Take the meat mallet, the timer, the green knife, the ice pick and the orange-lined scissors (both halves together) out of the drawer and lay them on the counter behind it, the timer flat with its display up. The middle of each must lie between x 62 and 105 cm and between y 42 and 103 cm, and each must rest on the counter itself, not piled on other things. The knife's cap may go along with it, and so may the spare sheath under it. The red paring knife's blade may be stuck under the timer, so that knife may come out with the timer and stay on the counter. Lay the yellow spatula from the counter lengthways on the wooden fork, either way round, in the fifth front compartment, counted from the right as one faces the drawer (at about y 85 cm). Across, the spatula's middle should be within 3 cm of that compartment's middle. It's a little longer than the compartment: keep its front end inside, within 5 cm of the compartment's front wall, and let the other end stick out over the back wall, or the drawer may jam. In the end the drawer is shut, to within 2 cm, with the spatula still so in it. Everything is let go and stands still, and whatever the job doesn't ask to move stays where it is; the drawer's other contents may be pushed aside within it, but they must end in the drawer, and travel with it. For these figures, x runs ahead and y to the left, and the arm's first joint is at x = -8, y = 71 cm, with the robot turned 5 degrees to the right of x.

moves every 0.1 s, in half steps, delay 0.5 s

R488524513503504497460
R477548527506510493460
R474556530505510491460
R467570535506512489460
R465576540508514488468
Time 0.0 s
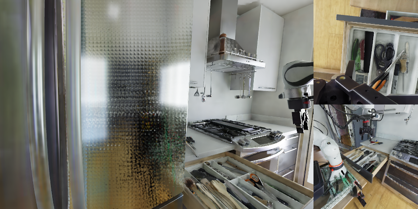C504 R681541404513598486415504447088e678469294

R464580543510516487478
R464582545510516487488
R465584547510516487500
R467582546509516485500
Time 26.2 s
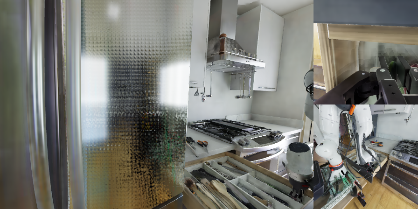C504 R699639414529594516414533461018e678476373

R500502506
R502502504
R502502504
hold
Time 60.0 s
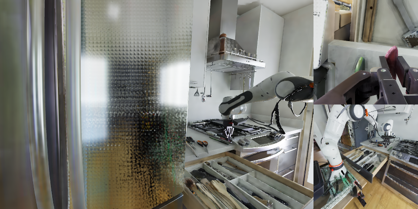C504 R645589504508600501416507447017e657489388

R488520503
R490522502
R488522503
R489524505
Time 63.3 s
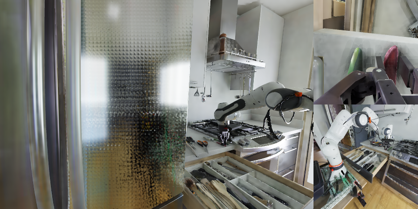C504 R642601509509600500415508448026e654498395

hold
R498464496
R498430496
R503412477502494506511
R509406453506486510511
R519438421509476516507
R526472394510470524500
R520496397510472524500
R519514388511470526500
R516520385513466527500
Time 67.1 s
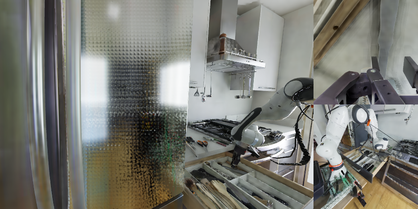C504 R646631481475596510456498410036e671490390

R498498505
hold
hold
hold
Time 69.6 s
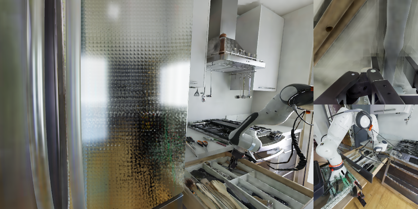C504 R642639483472595512455498411034e671496395

R504502498499500498486
R503502497
R503502497
R503502497
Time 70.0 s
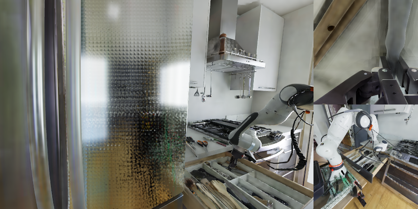C504 R642639483473595513454498411015e671496395

R503502497
R505484496496498491490
R505464496493498483490
R503446492489500479490
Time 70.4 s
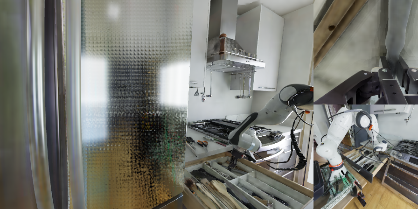C504 R642639484473596513454499411015e670496395

R500428489486500477490
R502418484486500477490
R506412478487502479490
R521420457492506486490
R533430434495510493490
R535446427496510500490
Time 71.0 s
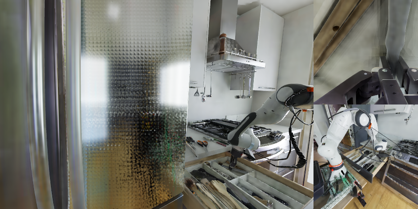C504 R644638484481598510454500411015e666495394

R538434413499516503490
R534416410503520507490
R514374429510526513490
R493340447515530520490
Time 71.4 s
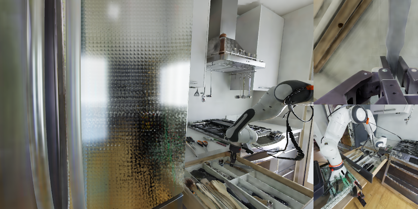C504 R646630482493600505452501412015e660489389

R483362464513524516490
R472352468514524518490
R467348468515526520490
R466340469514530523490
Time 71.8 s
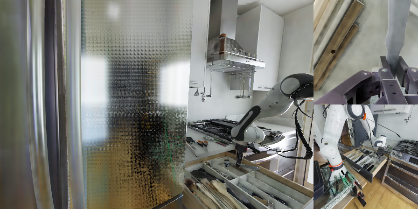C504 R653624472493600505445500417015e661482381

R468330470514530523490
R476370469509520518490
R483412468505512513490
R485454469502504510490
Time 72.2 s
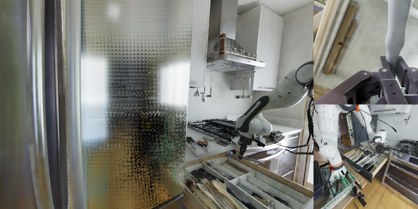C504 R652606471488598514434503425015e663472368

R487478475500502506490
R487484479500500506490
R485482485
R488480487
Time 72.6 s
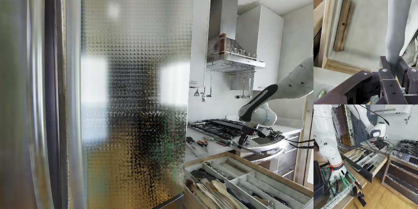C504 R650587471483596522425502433015e663466357

R494480492
R497486493
R500494496
hold
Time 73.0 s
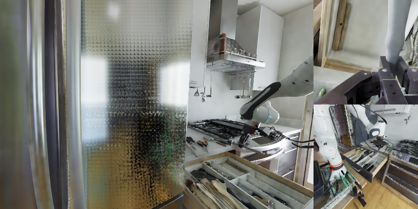C504 R650587469482596521424501435015e663465354

R501504502
R501504502
R500504504
R500504504
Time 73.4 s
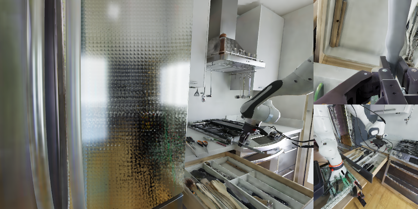C504 R648584468481596522424500435015e663464351

R500504504
R500504504
R500504504
R500504504
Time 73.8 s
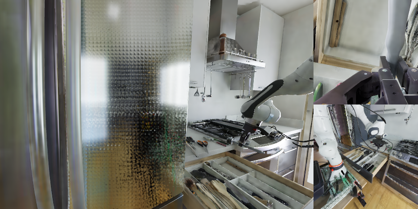C504 R648584467480596522425500434015e663464351

R500504504
R500502504
R500502506
R500500506
R500498506
R500498506
R500498504
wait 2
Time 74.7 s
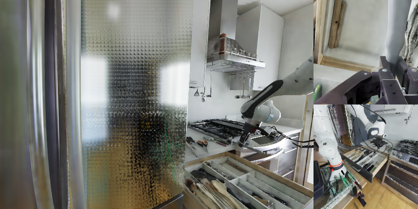C504 R648585467480596522425500434015e663464351

hold
hold
R485502526500502500490
R469502550500506500490
R463504558500506500490
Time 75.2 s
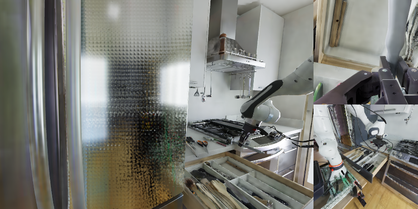C504 R648584468480596522425500434015e663464352

R455506570497508499490
R452510578497508497490
R449510581497508497490
R447510587497508497490
R446510589497508497490
R446510589497510497490
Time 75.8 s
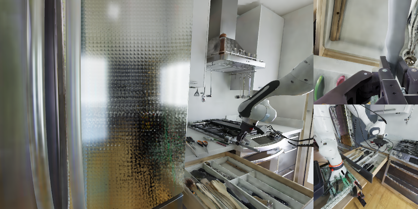C504 R645584473480595523424500435015e663466355

R446510589497510499490
R447510591497510497490
R450510590497510497490
R451510592498510496490
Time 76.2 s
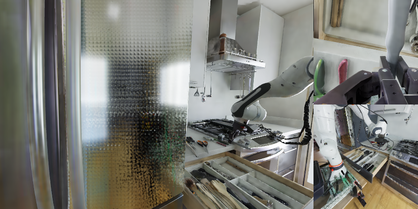C504 R638584484481595524422500437015e661470364

R450510594498510496490
R451512592498510496490
R451512592498510494490
R450512594498510494490
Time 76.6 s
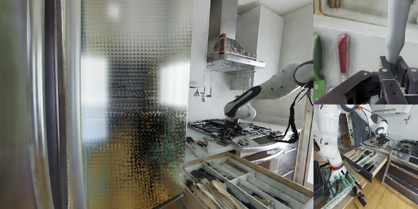C504 R629585497481595524419499441015e658476375

R450512594498510494490
R451518596498510496490
R453526595498510496490
R460530586500510494490
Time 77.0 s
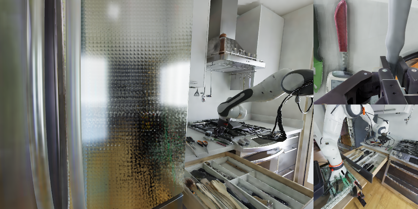C504 R622585508481595525418499443015e656483382

R469542571500508494490
R477546555500508494490
R484548541500506494490
R493536529500506494490
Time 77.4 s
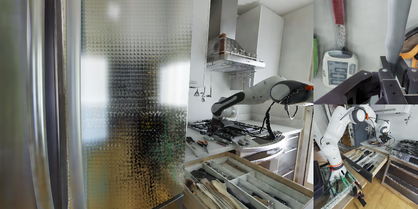C504 R615586519482595524416498446015e652493391

R498530520500504494490
R501524513500504494490
R503524507500504494490
R502524504500504494490
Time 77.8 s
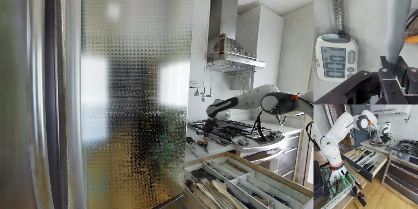C504 R609592529482595524415497448015e649505398

R503524503500504494490
R502524504501504493490
R502522504502504495490
R502516506502504495490
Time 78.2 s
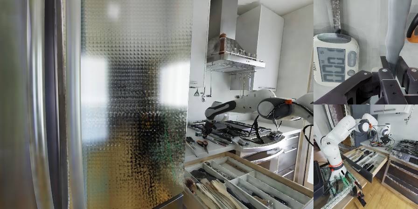C504 R609595531482595524414497448015e648511400

R502512506502504495490
R501508508504504494490
R501506508504504494490
R501506508504504494490
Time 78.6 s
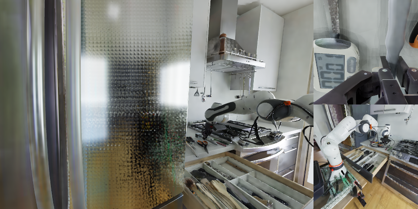C504 R609598531483596524414497448015e648512401

R501506508504504494490
R500506506503504497490
R500504504
hold
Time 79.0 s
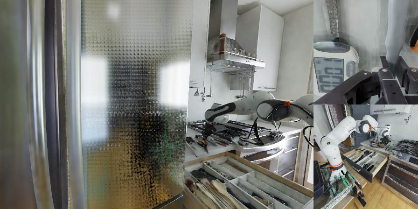C504 R609599530483596523414497448015e648513401

hold
hold
hold
R500500500500500500514
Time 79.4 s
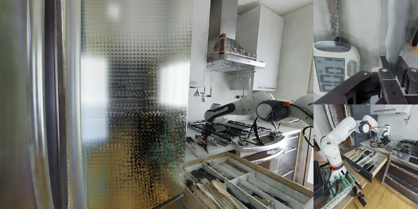C504 R609600531485596525414499450015e647513401

R500500500500500500510
R500500500500500500510
R501504497
R502506495
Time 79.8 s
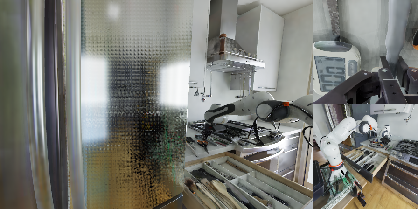C504 R609600531485596525413500450015e647513401

R502506495
R502506495
R500504496
R500502496
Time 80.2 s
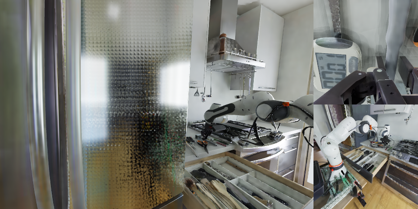C504 R609599532485595526413500450024e647513401

R500500496
R501462493
R504422488
R490408465495504498506
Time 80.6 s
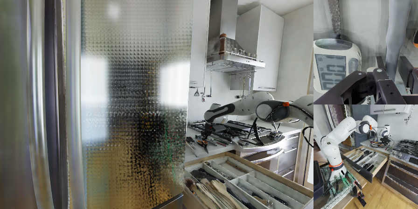C504 R609600532485596526413500450024e647513401

R479408437488508496506
R468422418482510494500
R460452402480512493500
R458474394479514491500
R459488389479514491500
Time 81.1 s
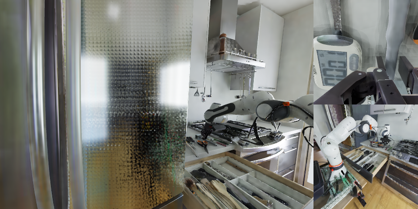C504 R609596532485595526413500450025e647512401

R473494409484512492500
R475492409484512492500
R475490407482512492500
R469488398480514493500
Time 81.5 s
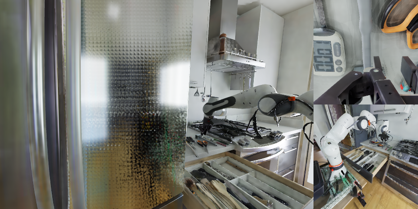C504 R603586525488597522411499455031e645505397

R476486415482512494500
R472486412484512493500
R471486408482512492500
R465488400481514491500
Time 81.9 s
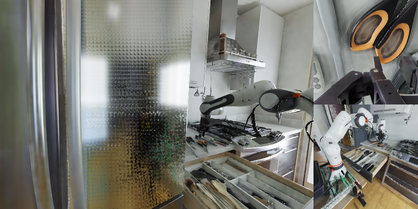C504 R596586514492598515408499461031e641500393

R472486416484510493500
R469488415484512493500
R470490411484512492500
R464492402481514491500
